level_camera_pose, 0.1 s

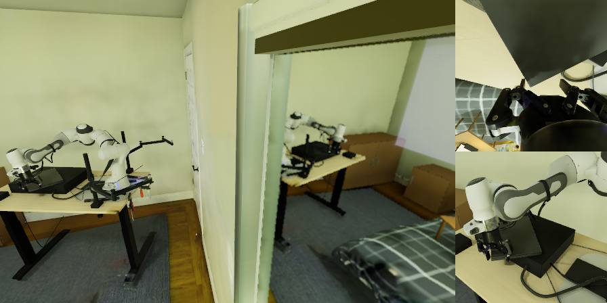R -1542 909 1479, 13 99 2, 93 -13 36, 84. Camera 999, 0 37 93, 100 0 0
R115727620513599502593487536084

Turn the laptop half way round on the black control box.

R128727631512599507586486549084
